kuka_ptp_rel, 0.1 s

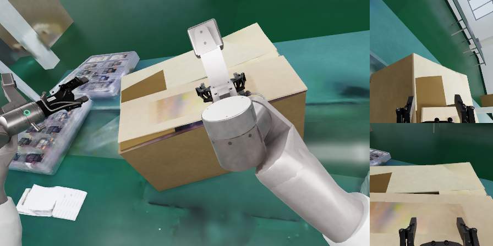R joints 54 33 -43 -114 92 51 -59, 551 -62 386, 85 32 -43, 35 -94 -1, 69. L joints -25 42 -12 -105 -132 39 62, 558 357 389, 88 -28 -37, 16 -57 81, 70. Camera 147 -209 759, 56 40 -73, 24 -92 -32

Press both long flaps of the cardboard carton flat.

END
